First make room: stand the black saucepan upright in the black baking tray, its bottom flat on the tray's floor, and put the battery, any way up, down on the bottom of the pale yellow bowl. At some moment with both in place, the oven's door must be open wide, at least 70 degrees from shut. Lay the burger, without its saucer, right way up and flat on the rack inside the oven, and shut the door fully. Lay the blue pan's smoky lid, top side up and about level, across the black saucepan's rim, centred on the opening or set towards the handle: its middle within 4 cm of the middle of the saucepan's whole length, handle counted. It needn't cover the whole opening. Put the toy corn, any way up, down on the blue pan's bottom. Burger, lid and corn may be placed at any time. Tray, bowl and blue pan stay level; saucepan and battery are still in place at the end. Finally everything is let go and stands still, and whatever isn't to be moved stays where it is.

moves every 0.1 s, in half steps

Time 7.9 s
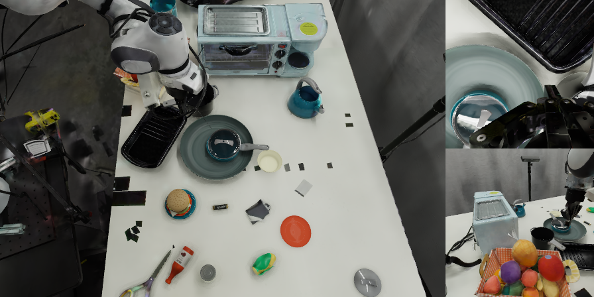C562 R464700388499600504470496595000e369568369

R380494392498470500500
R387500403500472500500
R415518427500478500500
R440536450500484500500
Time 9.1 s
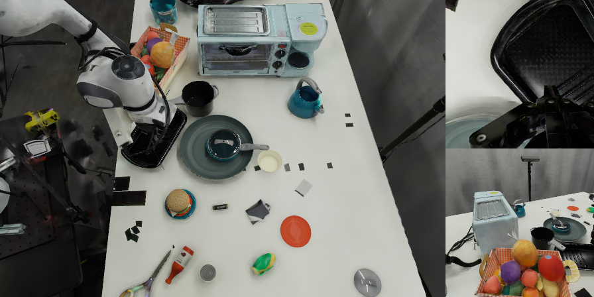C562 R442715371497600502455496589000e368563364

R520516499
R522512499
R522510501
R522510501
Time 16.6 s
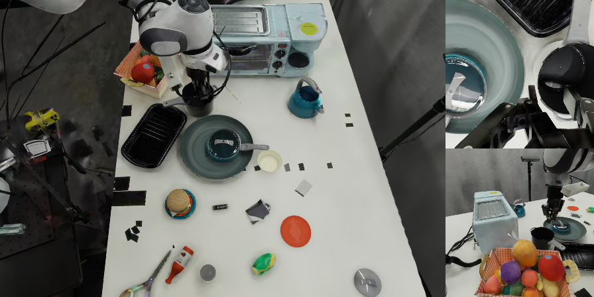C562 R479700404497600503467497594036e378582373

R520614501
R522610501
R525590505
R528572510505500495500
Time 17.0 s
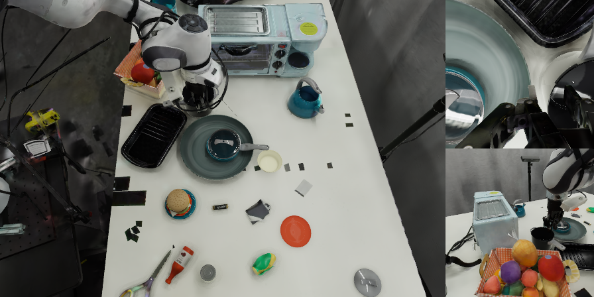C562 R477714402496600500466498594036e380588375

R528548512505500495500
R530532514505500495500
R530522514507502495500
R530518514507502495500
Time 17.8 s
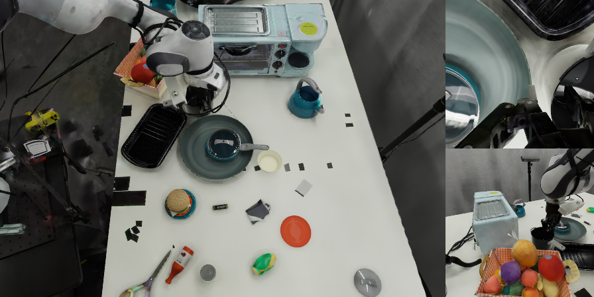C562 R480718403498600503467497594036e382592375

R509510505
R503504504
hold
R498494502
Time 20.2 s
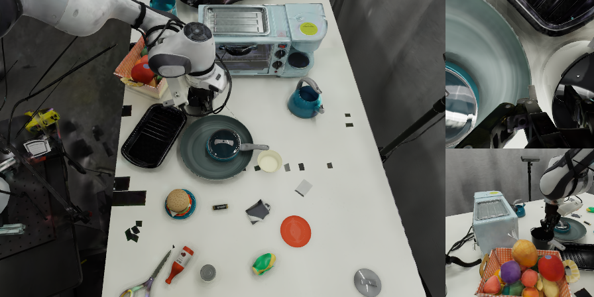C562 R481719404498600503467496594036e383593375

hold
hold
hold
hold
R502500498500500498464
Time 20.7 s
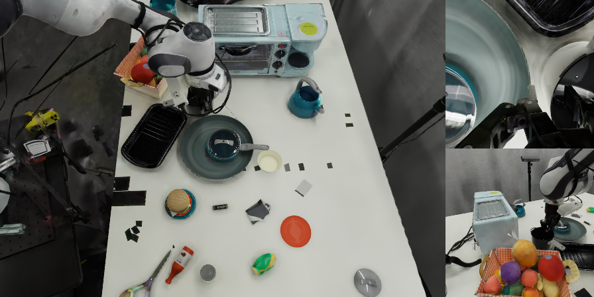C562 R481719404498600503467496594035e383593376

R502500498500500498464
R502500498500500498467
R502500498500500498476
R502500500500500498486
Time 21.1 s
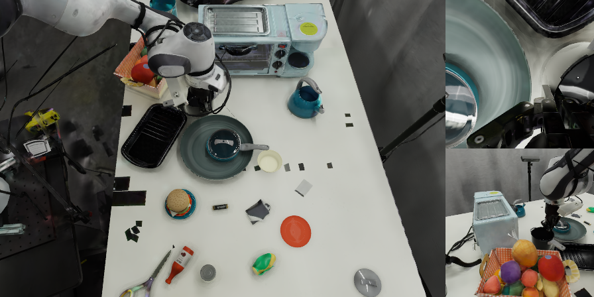C562 R481719404498600503467496594005e383593376

R502500500500500498495
hold
hold
hold
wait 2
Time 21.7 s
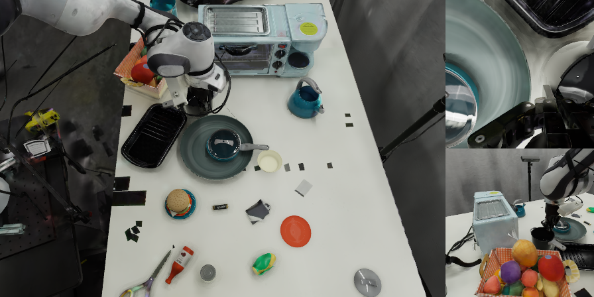C562 R480719404498600503467497594004e383593376

hold
hold
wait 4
R502476500
R502450500
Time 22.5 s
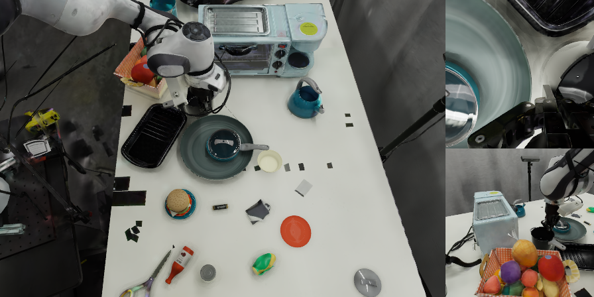C562 R481718404499600503467497594004e382593376

R500436500
R496428503
R490444503
R484462500501500506497
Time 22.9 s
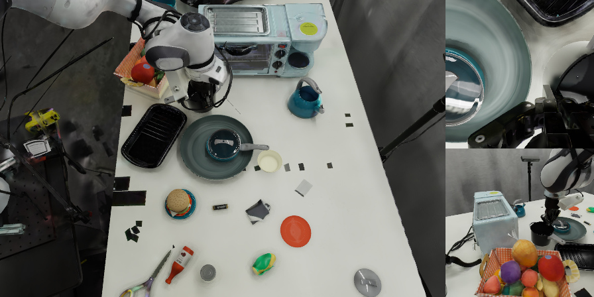C562 R483711404502600503466498594004e381589375

R484478498499500508497
R484486498499500508497
R486488500499500506497
R488488500499500506497
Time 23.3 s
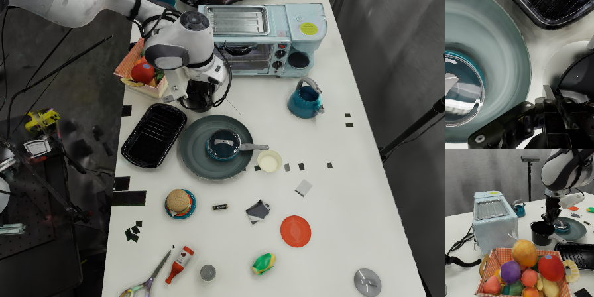C562 R482710404500600503466497594004e380588375

R490488501
R494488501
R498492502
hold
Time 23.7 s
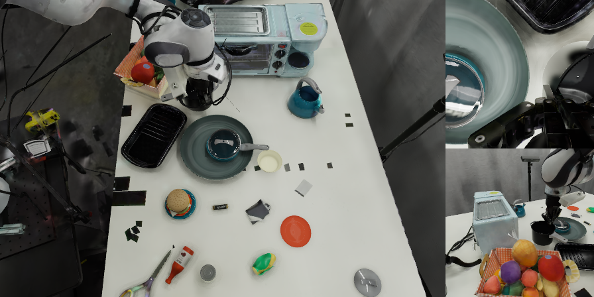C562 R481708404498600503466497594004e380587375

hold
hold
R502504500
R502504500
R502504500
R502504500
R502504500
R502504500
R502504500
R502504500
R502504500
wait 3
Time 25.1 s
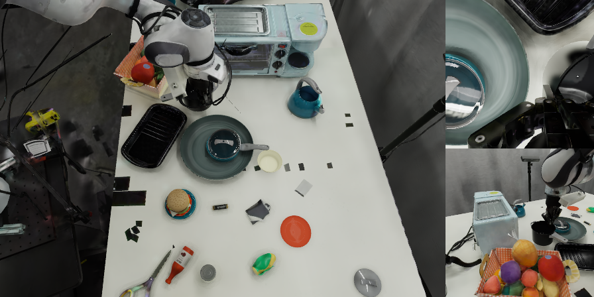C562 R481709404498600503466497594004e380587375

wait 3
R498472498
R493444493
R468438470502496500497
R436438450502494502497
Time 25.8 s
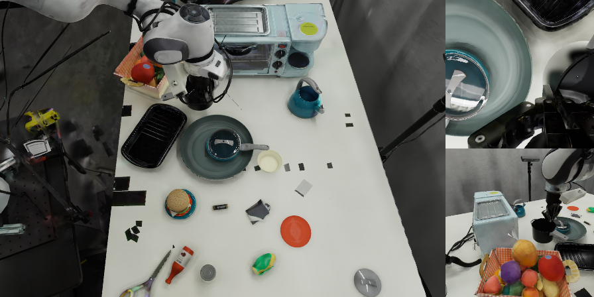C562 R481705402500600501466499594004e378584374

R402452423503492504497
R380466406505488503497
R366476396504486501497
R360482393506484501497
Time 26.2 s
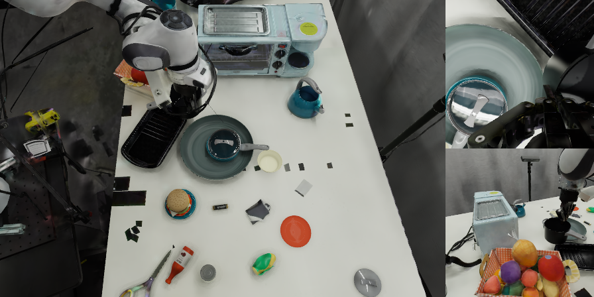C562 R470702390499600500463500593004e372573371

R358484397506484501497
R361486401507484503497
R380506420506486501497
R400524437508488501497
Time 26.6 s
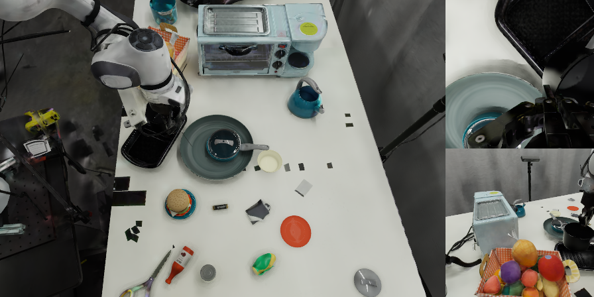C562 R454703376498600500458500591004e366563366

R430544463508490501497
R455558484508494499497
R475560495508496499497
R488558498508498497497
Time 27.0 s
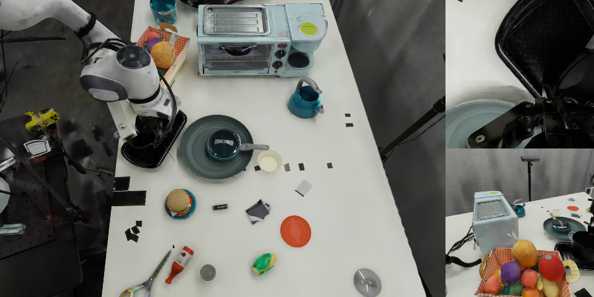C562 R446711372497600501456498590004e367563365

R493550495506498497497
R495542495
R499528496
R502520500506498497497
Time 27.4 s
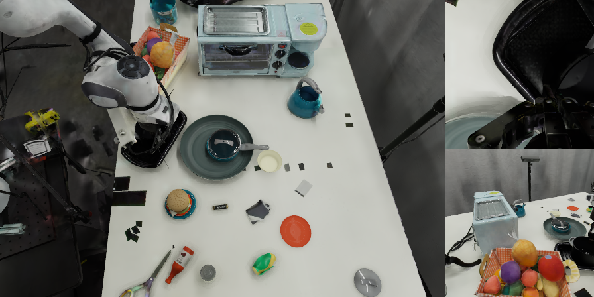C562 R445717371497600501456498590004e369566366

R504510501506498497497
R506506501506498497497
R508504503506498497497
R508504503506498497497
R507504503506498497497
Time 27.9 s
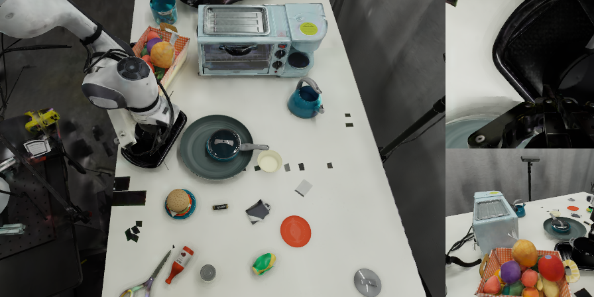C562 R444717371497600501456498590004e369566367

R507504503506500497497
R506502501
R504502499
hold
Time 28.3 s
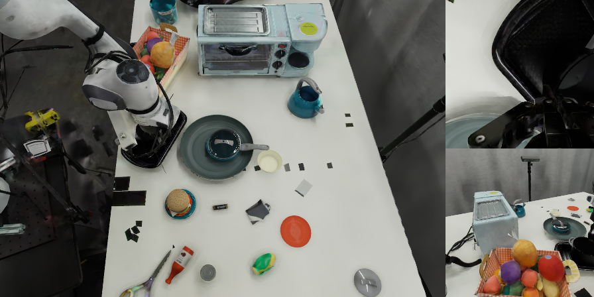C562 R445718371498600503456496590004e370566366

hold
hold
hold
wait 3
R500498500500500500533
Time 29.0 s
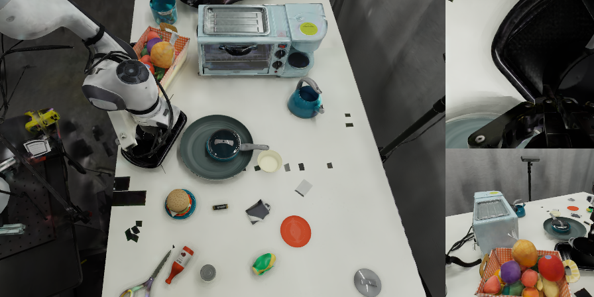C562 R445718372498600503455496589005e370566366

R500498500500500500533
R500498500500500500531
R500500500500500500522
R500500498500500500513
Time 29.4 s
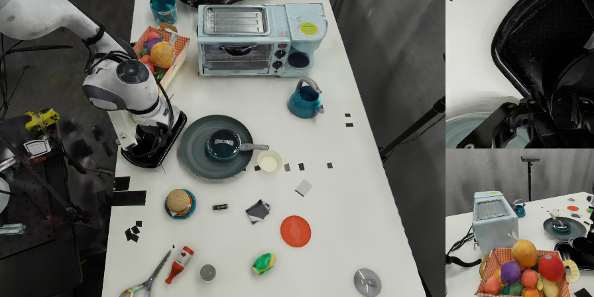C562 R445718372498600503455496589034e370566366

R498500498500500500505
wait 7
R498466498
R498432498
R510406499498504500500
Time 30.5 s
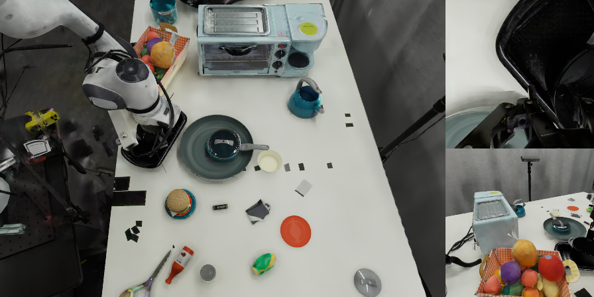C562 R448715371500600503455498589036e369565366

R515390504500508502500
R543408506501522506500
R576432505499534506500
R617458502497544507500
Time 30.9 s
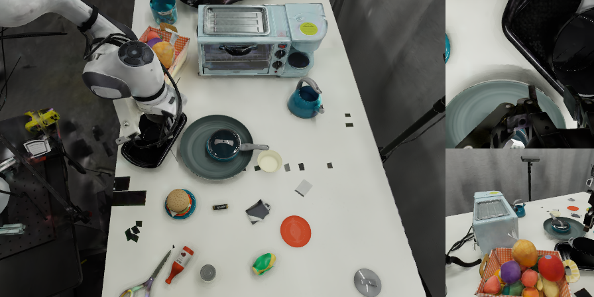C562 R456702372502600505464496593036e367561363

R652476501495552507500
R675492497491556507500
R687504494487556508500
R673510496487552508500
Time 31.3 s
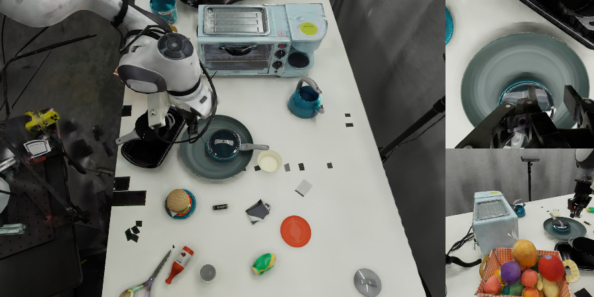C562 R479697372502600506490494599036e376570365

R656514500487546508500
R620516503489536506500
R592514505489528506500
R555512504491518505500
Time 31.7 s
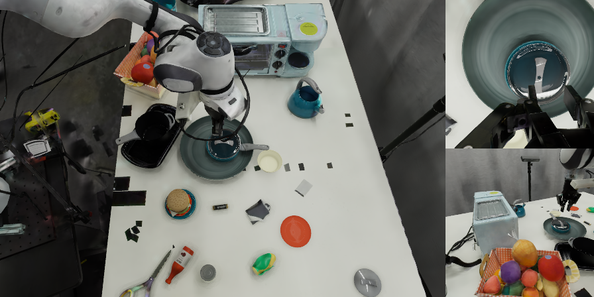C562 R496698372502600503506497600036e386582366

R531508504493512507500
R514504502493508507500
R506500501495508507500
R504498497495506505500
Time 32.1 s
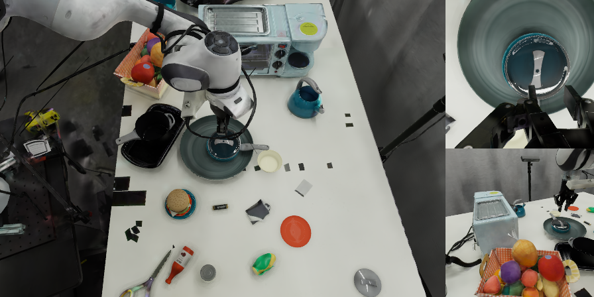C562 R499699373502600502509498600036e388586366

R501498496495506505500
R501498496495504505500
R501500496496502503500
R501500494
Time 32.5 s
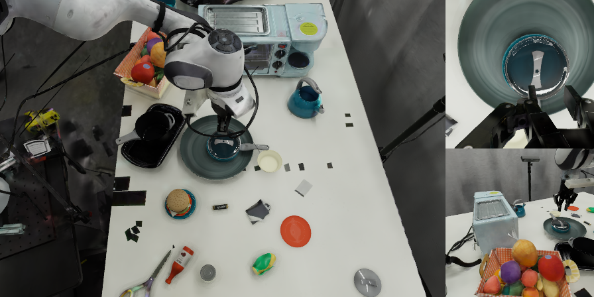C562 R499699373500600501511499599036e388587366

R501500494
R499500496
hold
hold
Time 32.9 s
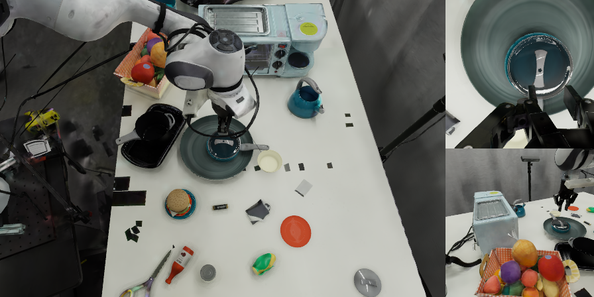C562 R499699372500600500511500599036e389588366

hold
R500526502500502500500
R502554502500504500500
R505584503500506500500
R511606505502506500500
R515600506502506498500
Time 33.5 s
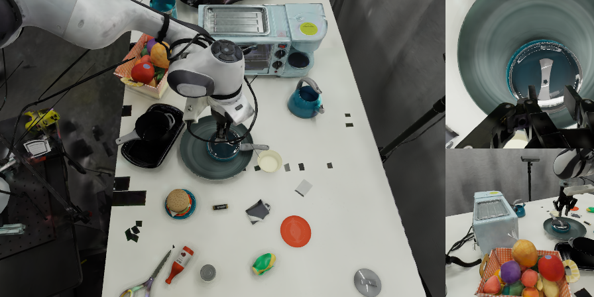C562 R498709371497600498513502599036e391592367

R515586506503504495500
R516562510505504493500
R514542512507504493500
R512526514507502493500
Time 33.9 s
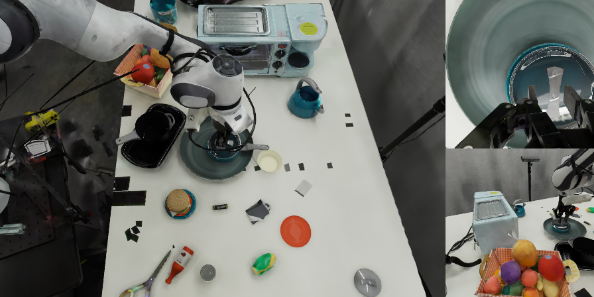C562 R497718371496600497513504599036e393599367

R512518512507502493500
R512512512507502493500
R512508512507502493500
R512506512507502493500
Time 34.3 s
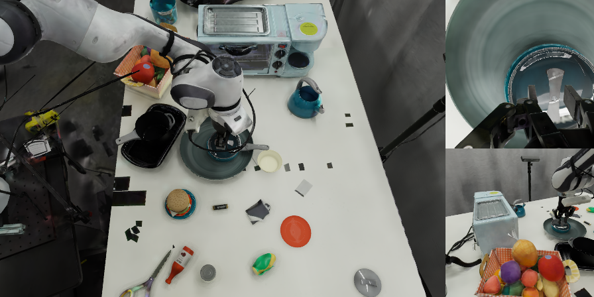C562 R497720371497600497513504599036e393599367

R512506512507502493500
R512506512507502493500
R512506510507502495500
R507506507505502495500
R505504503
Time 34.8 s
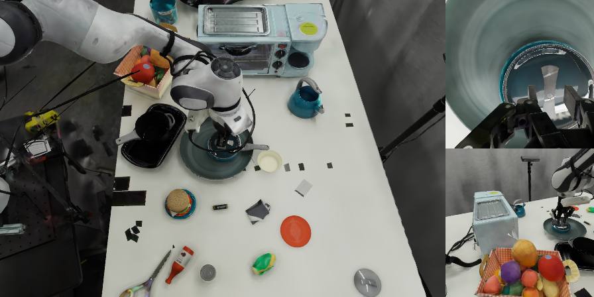C562 R499720372499600499515501599036e393600367

hold
hold
hold
hold
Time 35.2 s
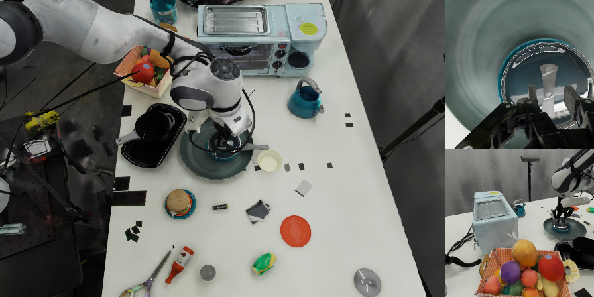C562 R499721373500600500515500599036e394600367

hold
hold
hold
R498500498500500500464
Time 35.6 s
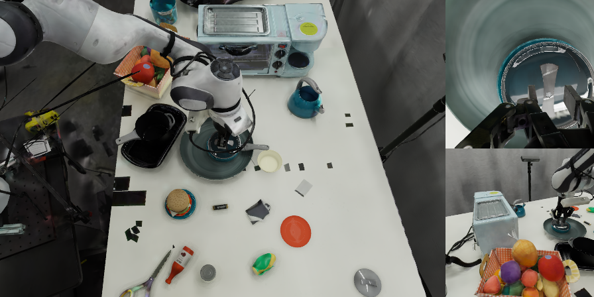C562 R499721372500600500515500599035e394600367

R498500498500500500464
R498500498500500500467
R498500498500500502476
R496500499500500502485
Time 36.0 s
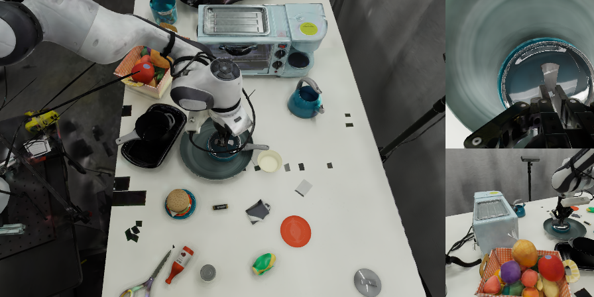C562 R499720372500600500515500599012e394600367

R496500499500500502489
R496500499500500502489
R496500499500500502489
R496500499
R496500499
R496500499
R496500499
R496468499
R496438499
R490398501
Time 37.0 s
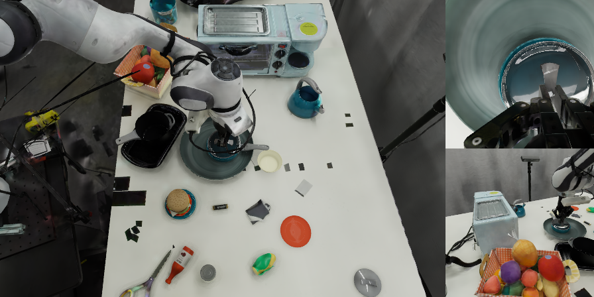C562 R499720372500600500515500599012e394599367

R484364502
R452366507
R423384511
R377424515
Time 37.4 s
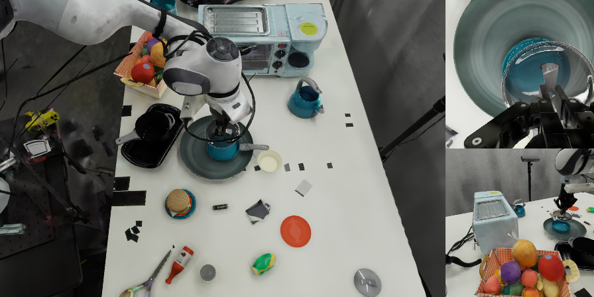C562 R496702374500600502515498599012e387587367

R343456516
R322476515
R314482512495498497490
R311480509495500495490
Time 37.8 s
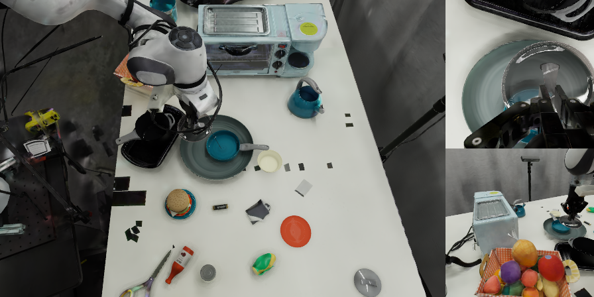C562 R472701378498600501514499599012e373574371

R313476508
R319472507
R326472511
R355486506501504496490
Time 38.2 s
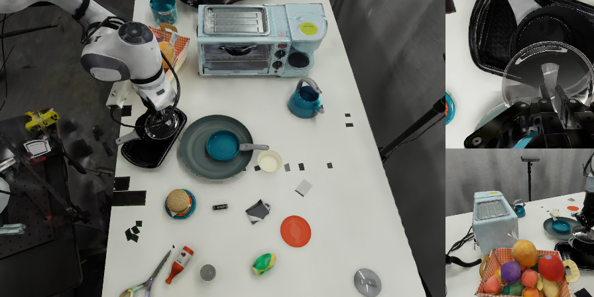C562 R446701380498600500513501599012e358563370

R383502502501504496490
R429514496501504496490
R465522493501506494490
R492520497503508493490
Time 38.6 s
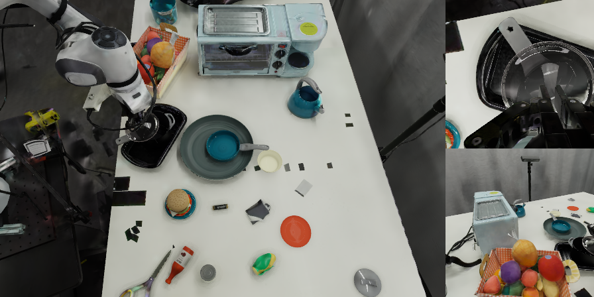C562 R432705380496600499512502599012e352558368

R506516501503506492490
R516510502503506492490
R522506501503504492490
R524502501501504492490
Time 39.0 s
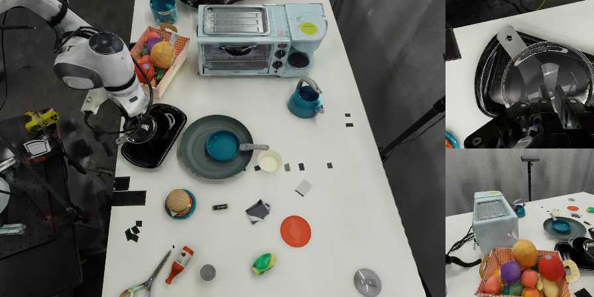C562 R430708380496600500514500599012e353559368

R524498501501502492490
R524498501501502492490
R525496503501502492490
R524496501499502492490
